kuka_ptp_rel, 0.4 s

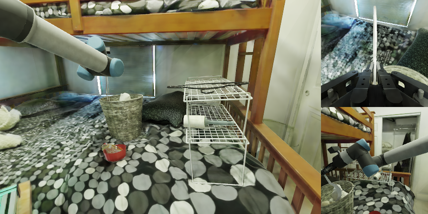R joints -154 -66 89 -164 -59 -23, 572 565 406, 38 75 -54, 90 -44 1, 4. Camera 218 -463 514, 57 76 -30, 80 -60 0

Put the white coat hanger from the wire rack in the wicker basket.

PTP_REL {A1 0.86, A2 2.44, A3 -3.79, A4 4.91, A5 -1.57, A6 -1.30}
GRIP(0.2)
